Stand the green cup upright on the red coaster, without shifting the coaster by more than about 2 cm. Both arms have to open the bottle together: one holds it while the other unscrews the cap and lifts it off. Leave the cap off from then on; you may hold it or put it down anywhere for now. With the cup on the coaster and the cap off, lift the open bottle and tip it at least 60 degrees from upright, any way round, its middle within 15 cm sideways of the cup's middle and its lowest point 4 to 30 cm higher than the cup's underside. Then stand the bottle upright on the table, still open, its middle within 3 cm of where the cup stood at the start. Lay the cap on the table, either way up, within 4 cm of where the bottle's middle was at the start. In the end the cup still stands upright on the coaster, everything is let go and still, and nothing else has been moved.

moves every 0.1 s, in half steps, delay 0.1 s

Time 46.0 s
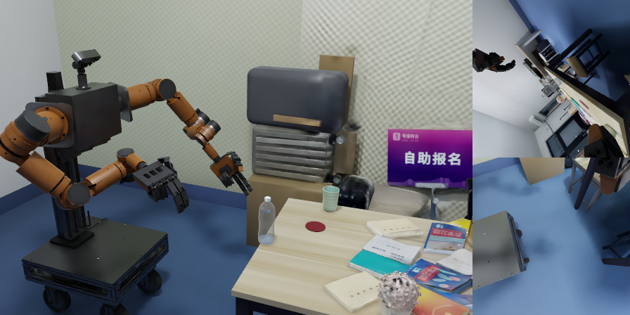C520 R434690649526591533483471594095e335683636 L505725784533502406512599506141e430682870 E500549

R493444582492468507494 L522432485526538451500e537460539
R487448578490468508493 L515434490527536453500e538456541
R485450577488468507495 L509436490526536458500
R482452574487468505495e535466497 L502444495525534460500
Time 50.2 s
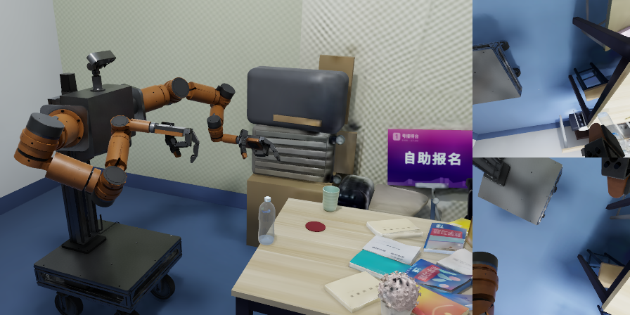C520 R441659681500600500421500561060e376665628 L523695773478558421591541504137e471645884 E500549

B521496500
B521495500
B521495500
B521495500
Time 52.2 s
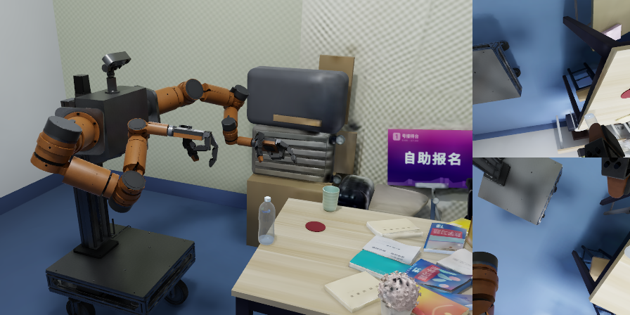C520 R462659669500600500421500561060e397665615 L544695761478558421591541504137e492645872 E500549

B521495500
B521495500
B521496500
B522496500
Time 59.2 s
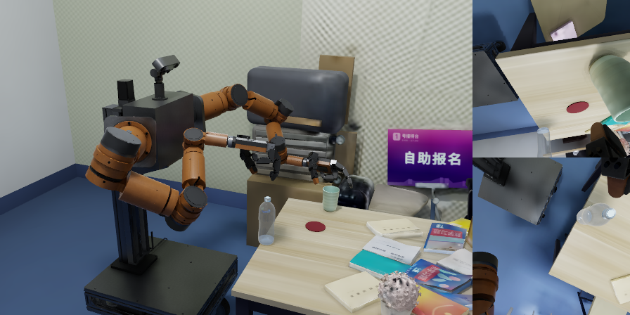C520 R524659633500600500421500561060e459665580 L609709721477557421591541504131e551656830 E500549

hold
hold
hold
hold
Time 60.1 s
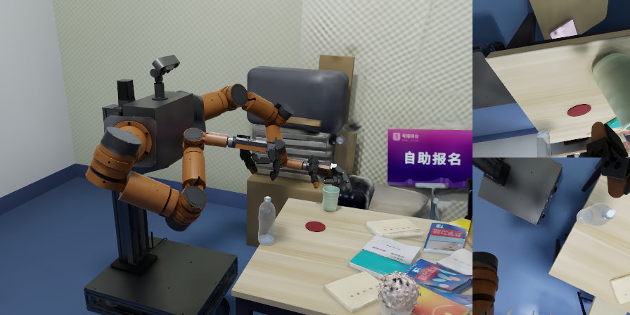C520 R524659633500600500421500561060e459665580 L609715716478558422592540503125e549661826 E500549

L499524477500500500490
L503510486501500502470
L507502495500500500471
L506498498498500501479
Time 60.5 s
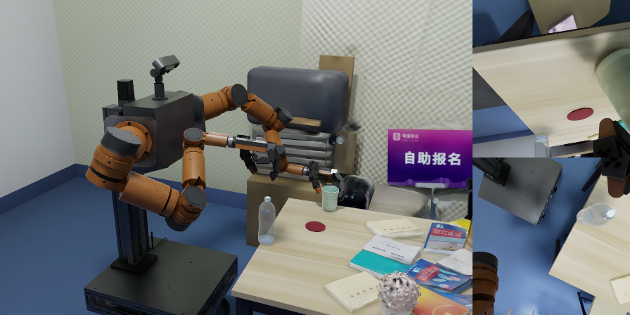C520 R524659633500600500421500561060e459665580 L609718713478558422592540503085e548665822 E500549

L504500499500500500479
L504500500500500500494
hold
hold
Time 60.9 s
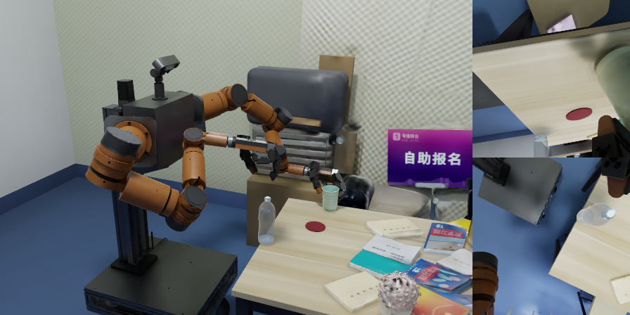C520 R524659633500600500421500561060e459665580 L610719713477557421591541503064e548665822 E500549

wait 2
L500488500
L500478500
L500466500
L500456500
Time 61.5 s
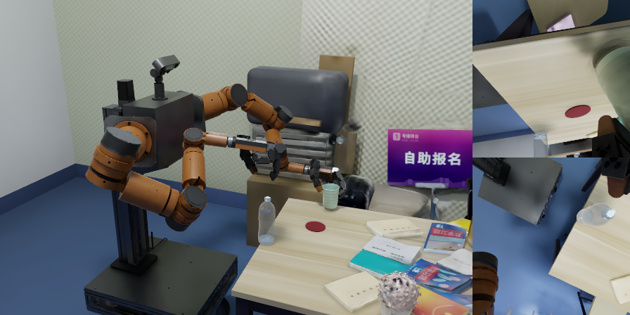C520 R524659633500600500421500561060e459665580 L610714713477557421591541503064e549663822 E500549

L500474500
L500494500
hold
hold
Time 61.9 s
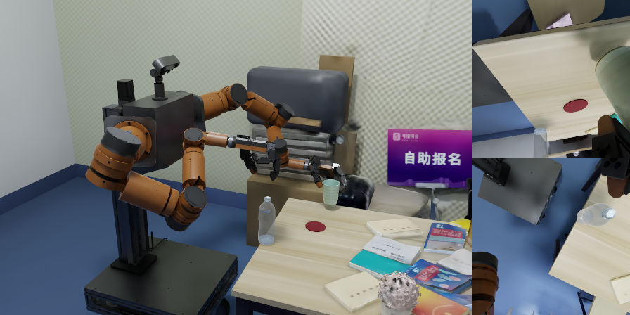C520 R524659633500600500421500561060e459665580 L610711713477557421591541503064e550661822 E500549

L487500477502502499500
L474500456502504499500
L459500428501508502500
L446502405501510502500
L444500399501510502500
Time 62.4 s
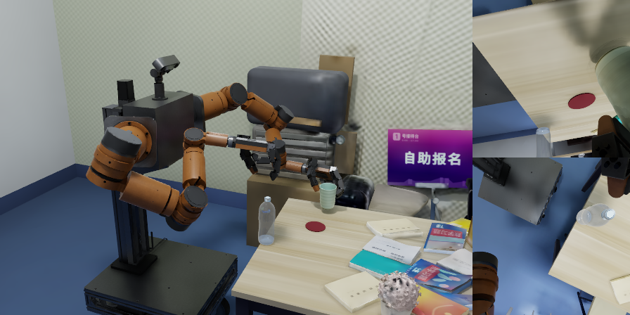C520 R524659633500600500421500561060e459665580 L601712698473559424591541500064e549665815 E500549

L444500399503510503500
L444498399501512502500
L444498399501512502500
L455500423503508501500
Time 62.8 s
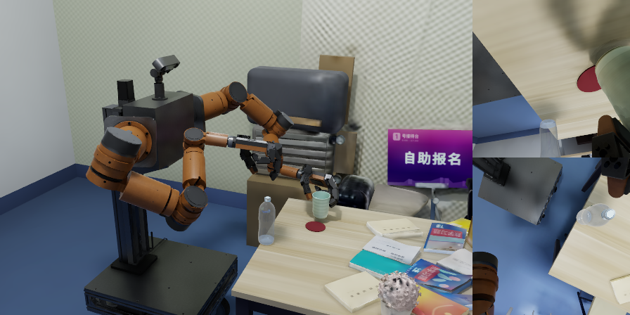C520 R524659633500600500421500561060e459665580 L589713676466560428590542493064e546670801 E500549

L467498442501506502500e480516459
L483500472e486512480
L496498495
hold
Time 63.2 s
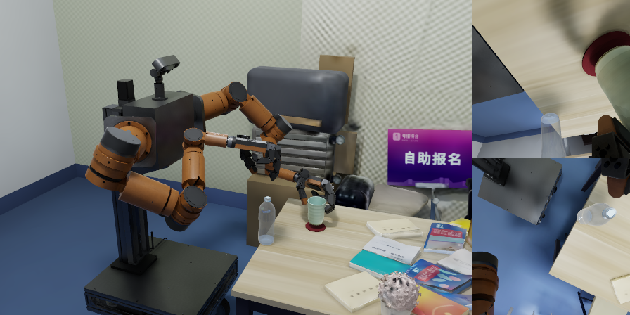C520 R523659633500600500421500562060e459665580 L585712668463560429590543490064e543672793 E500549

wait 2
L502514499
L501528497
L499526498
L500520500
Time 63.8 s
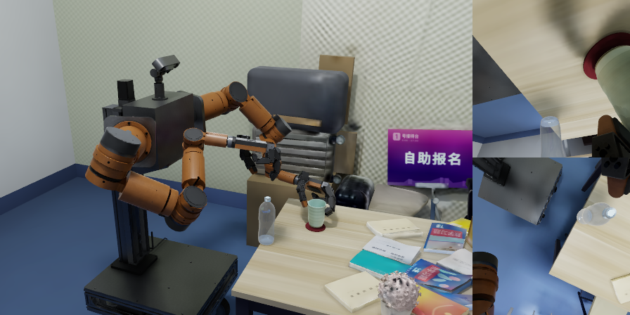C520 R523659633500600500421500562060e459665580 L585717668463560429590543490064e542673792 E500549

L500510500500500500524
L500502500500500500524
L500500500500500500506
hold
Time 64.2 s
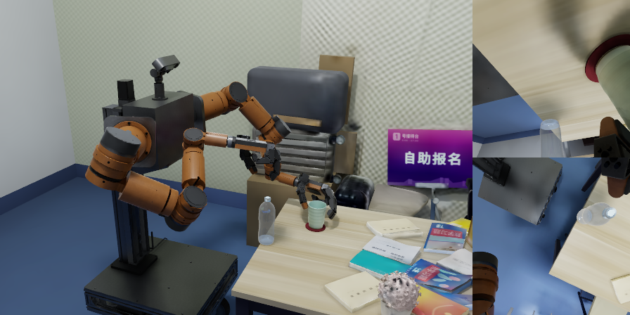C520 R523659633500600500421500562060e459665580 L585718668463560429590543490087e541674792 E500549

hold
hold
L496500501500500500529
L493498503500500500529
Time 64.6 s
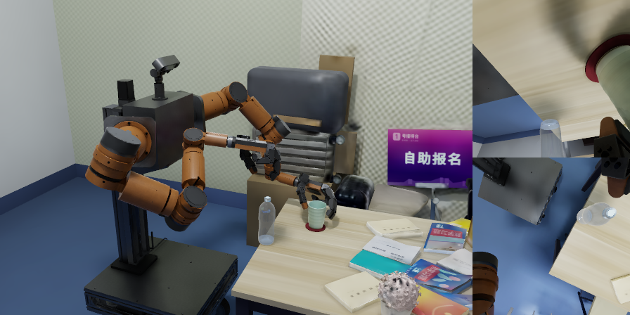C520 R523659633500600500421500562060e459665580 L585718668463560429590543490108e541674792 E500549

L494498502500500500507
hold
hold
hold
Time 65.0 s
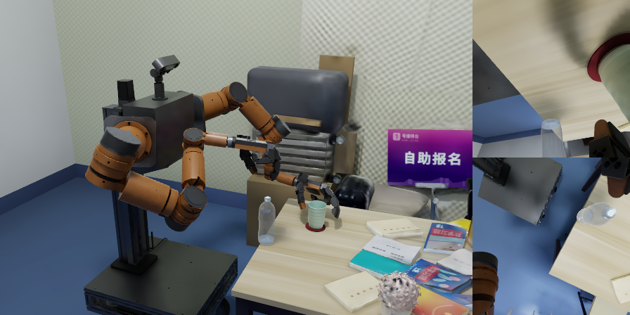C520 R523659633500600500421500562060e459665580 L584718668463560429590543490115e542673794 E500549

hold
L504478509
L507454517
L508422525500500500512
L506400532500500500512
L467422504500500500506
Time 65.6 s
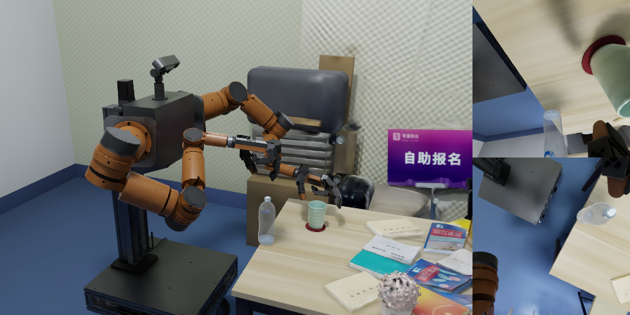C520 R523659632500600500421500562060e459665580 L585702673463560429590544490127e547669797 E500549

L428450475
L408478457496504501500
L402498448496508501500
L400508447495516504500
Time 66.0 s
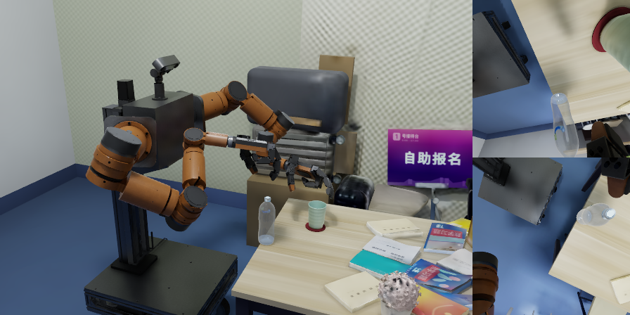C520 R524659633500600500421500561060e459665580 L567697666462560430589543488130e546669794 E500549

L402510446490522508500
L405514449488528509500
L405514449487534510500
L429512461492528507500e492500486
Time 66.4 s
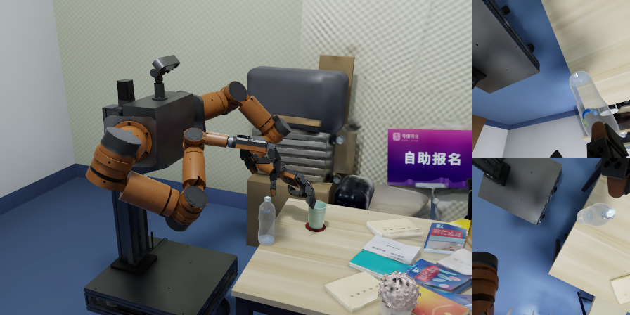C520 R524659633500600500421500561060e459665580 L545699654442550435581547464130e541673789 E500549

L451510472493520505500e494498485
L475504486496508501500
L495502498
hold
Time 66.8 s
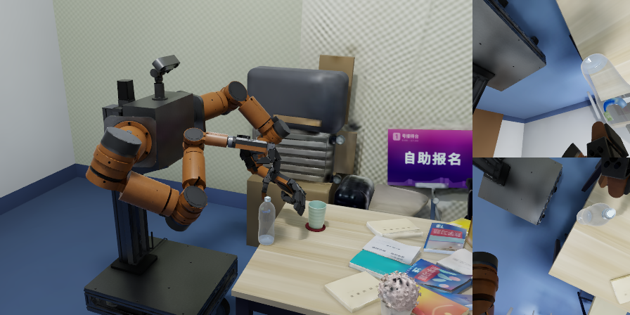C520 R524659633500600500421500561060e459665580 L538701650437547439577548457130e539673787 E500549

hold
hold
L489506487
L479512474
R505514502500504500500 L467520459499502503495
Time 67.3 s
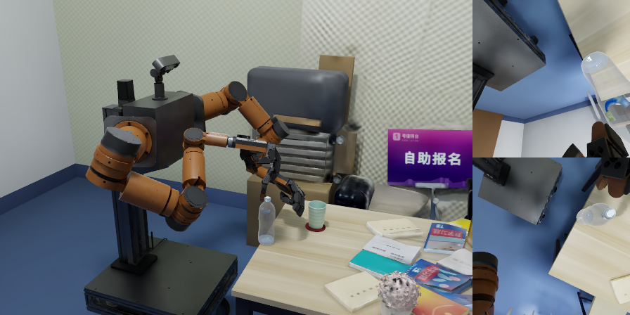C520 R524659633500600500421500561060e459665580 L536702648437548439577547457130e536675784 E500549

R510528505500510500500 L456526448499502503495
R517546506498514501500 L462520457500500500488
R522558507498518501500 L472512466500500500488
R524562506500518500500 L488506481498500501476
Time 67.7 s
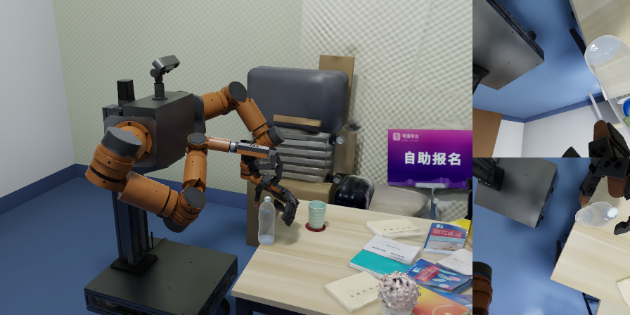C520 R528669634500600500428500570060e457667583 L529707638436547439576548456112e529678776 E500549

R524562508500518500500 L500500494498500501476
R517548506498514501495 L503502497500500500476
R510534505498510501495 L503502497500500500477
R505516502e508488503 L503502497500500500478
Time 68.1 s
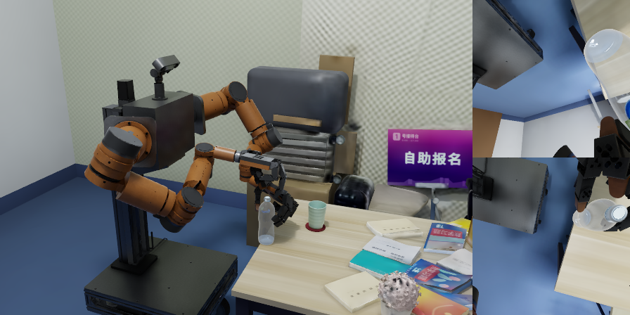C520 R532680636500600500437499578055e455668587 L529707637436546439576548456059e527678774 E500549

Re512486493 L502502499500500500481
L500500500502500499495
hold
hold
